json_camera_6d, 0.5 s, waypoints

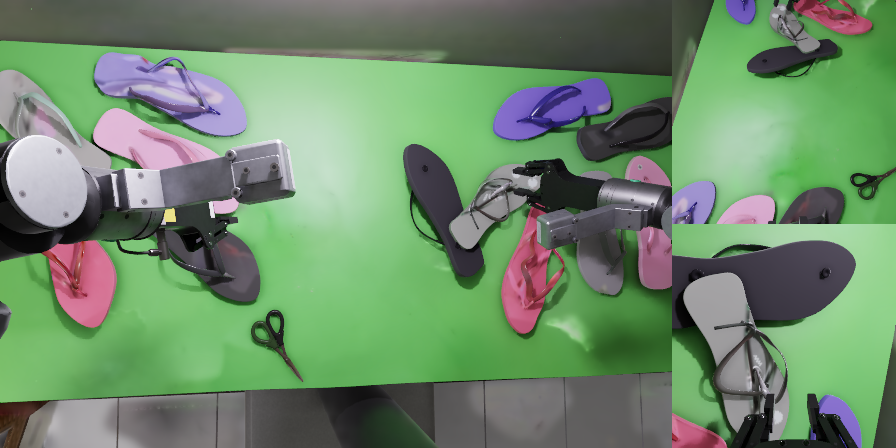R 310 -70 823, -56 -24 80, -16 -91 -38, 29. L -128 -18 567, 31 -1 95, 17 98 -5, 21. Camera 848, 15 -7 -99
{"right": {"position": [0.310, -0.070, 0.823], "rotation": [-0.814, 0.345, -0.467, -0.164, -0.908, -0.385], "gripper": 0.029}, "left": {"position": [-0.128, -0.018, 0.567], "rotation": [0.935, -0.179, -0.306, 0.173, 0.984, -0.047], "gripper": 0.021}}

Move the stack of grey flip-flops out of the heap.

{"right": {"position": [0.283, -0.079, 0.865], "rotation": [-0.811, 0.347, -0.471, -0.162, -0.907, -0.389], "gripper": 0.030}, "left": {"position": [-0.128, -0.018, 0.567], "rotation": [0.935, -0.180, -0.306, 0.174, 0.984, -0.047], "gripper": 0.022}}
